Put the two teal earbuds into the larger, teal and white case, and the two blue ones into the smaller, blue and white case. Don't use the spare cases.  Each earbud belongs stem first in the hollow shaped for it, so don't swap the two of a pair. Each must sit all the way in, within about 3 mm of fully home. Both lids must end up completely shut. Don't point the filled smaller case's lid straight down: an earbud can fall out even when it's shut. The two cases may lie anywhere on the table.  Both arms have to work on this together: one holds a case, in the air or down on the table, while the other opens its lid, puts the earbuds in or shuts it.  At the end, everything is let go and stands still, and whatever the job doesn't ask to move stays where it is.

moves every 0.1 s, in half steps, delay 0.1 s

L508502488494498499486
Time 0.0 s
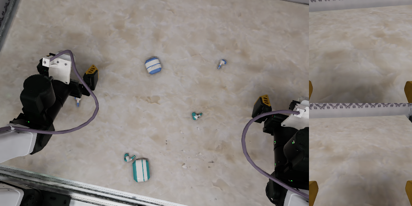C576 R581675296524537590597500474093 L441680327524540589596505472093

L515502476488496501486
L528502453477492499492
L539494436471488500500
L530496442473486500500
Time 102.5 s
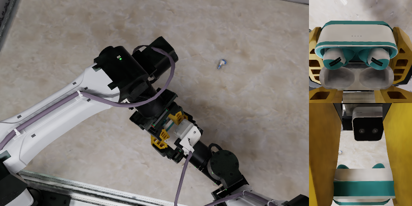C576 R498670281425512565565500576059 L507660274549576458566499575029

L500494500
L500494500
L500494500
L498494500
L495494503
L491494506
L489494507
L486494509
L482494512
L481496515
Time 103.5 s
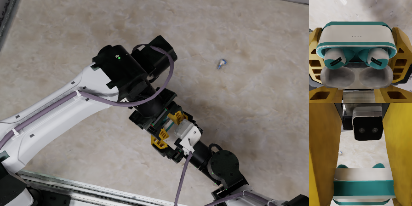C576 R498670281425512565565500576059 L506659274549576458566498575029

L481498515
L481500515
L481502515
L481504515
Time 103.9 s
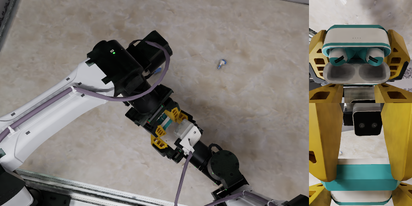C576 R498670281425512565565500576059 L505658276550576458566498575029

L481506515
L480506513
L482508510
L482508510
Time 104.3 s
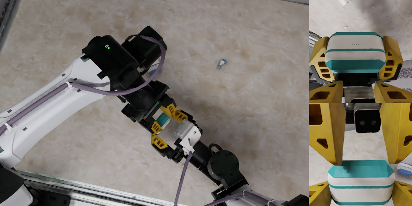C576 R498670281425512565565500576059 L503658278550576459566497575029

L482510510
L483512508
L485512507
L487512505
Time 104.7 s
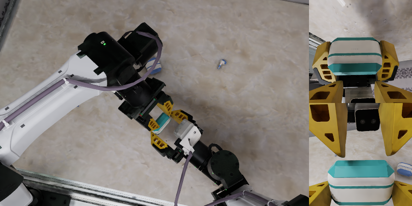C576 R498670281425512565565500576059 L501658280551576459566496575029

L488512503
L492512500495500503500
L492512500495500503500
L492512500495500503500
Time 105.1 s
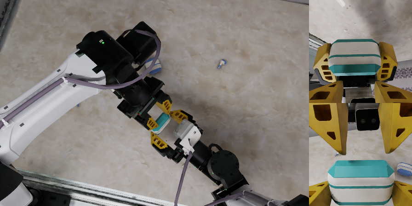C576 R498670281425512565565500576059 L500658280551576460566496575029

L492512500495500503500
L495512497495500503500
L497512497
L499512496
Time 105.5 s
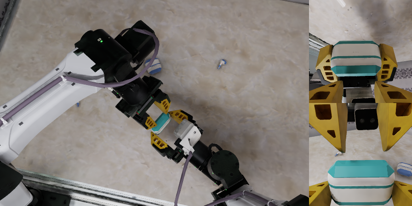C576 R498670281425512565565500576059 L500658280551576459566497575029

L499512496
L501512496
L501510496
L499508496
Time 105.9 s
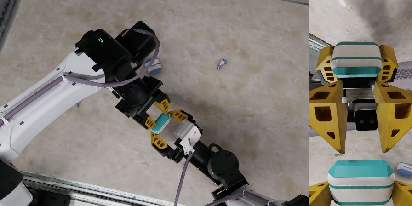C576 R498670281425512565565500576059 L499659280550576459566497575029

L502504498
hold
hold
hold
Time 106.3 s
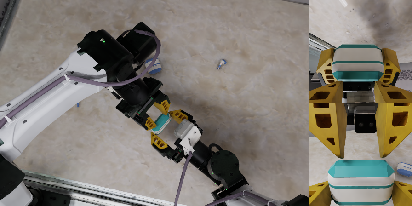C576 R498670281425512565565500576059 L499660280550576458566499575029

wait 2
L497492503
L493486506
L490478508
L487470515
R508504498497500497490 L493472516
R516510497492500493490 L496478511
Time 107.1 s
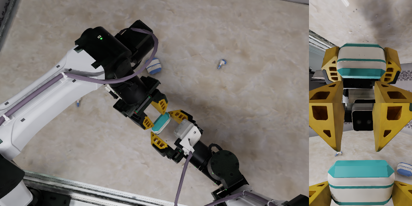C576 R498670281425512565565500576059 L498658280549576457565501576029

R533524491484500483490 L499486506
R548534487475500473490 L501488506
R559544479467498464490 L502488508
R561564470458496458490 L504488507
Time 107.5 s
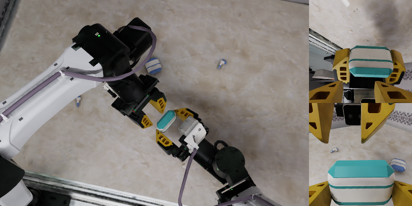C576 R503669282427518566567499574059 L497657281549576457566501575029

R558580467451494454490 L502488508
R556582465446494453490 L501494504
R550572468449494454490 L500496502
R549564464449494456490
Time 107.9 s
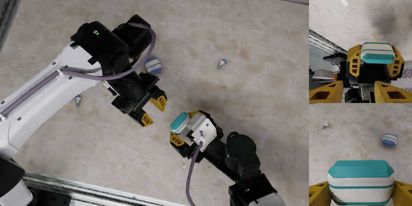C576 R512675281434542562568498573059 L497656281550576458566499575029

R549560462449494456490
R552554460449496456490
R553548462451498454490
R555546461453500453490
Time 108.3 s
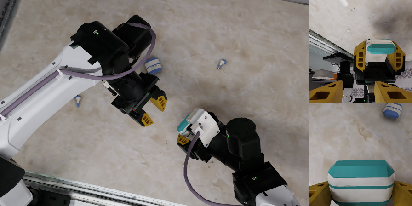C576 R518680280443565551566500575059 L497656282550576458566499575029

R555548461450500452490
R558554456448502450490
R559554454446502449490
R559548452446502449490
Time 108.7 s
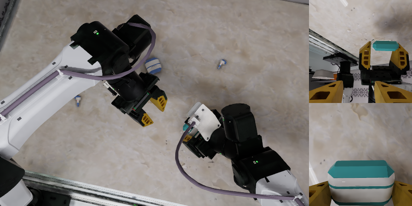C576 R523683280458582539567499575059 L497656282550576458566499575029

R555544451446500451490
R554540449446500451490
R553538445446500451490
R551534444446500451490
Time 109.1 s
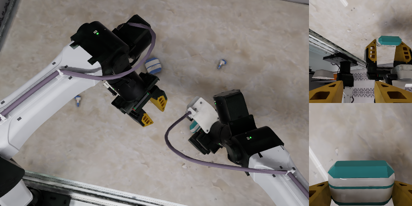C576 R529687280476594524568499573059 L497656282550576458566499575029

R545532443452498458490
R543530443457498462490
R536530443465498471490
R529530448470498478490
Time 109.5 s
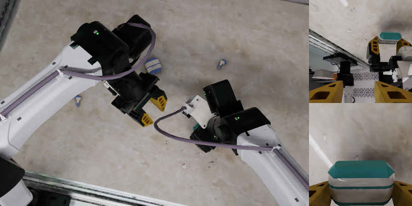C576 R532690279490599511568499573059 L497656282550576458566499575029

R523528454476498485490
R519528457479498486490
R517526457481498488490
R515528458481498490490
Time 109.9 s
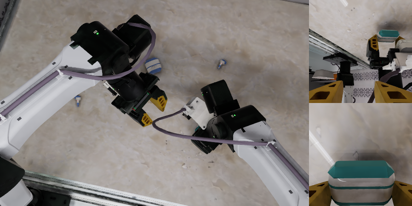C576 R533693278494600508568499573059 L497656282550576458566499575029

R515530458481498490490
R517532455479498490490
R517532455479498490490
R516528453479498490490
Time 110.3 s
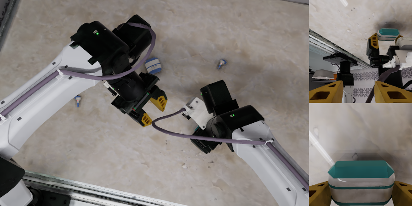C576 R533694278494600508568498573059 L497656282550576458566499575029

R516528453481498490490
R516526453479498490490
R516526453479498490490
R517524455479498490532
